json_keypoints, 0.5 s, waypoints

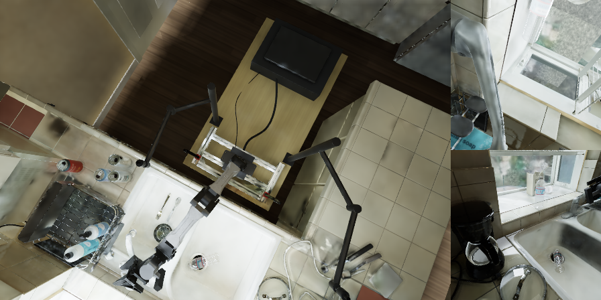R 681 -230 235, 87 -45 -20, 35 28 89, 74. Camera 136 -12 1233, -13 -7 -99, -46 89 0
{"arm": {"points": [576.8, -176.3, 259.0, 664.4, -243.5, 192.6, 697.8, -217.0, 276.4]}}

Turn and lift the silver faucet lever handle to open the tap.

{"arm": {"points": [564.5, -165.4, 248.5, 650.4, -231.2, 178.6, 685.4, -207.6, 262.4]}}
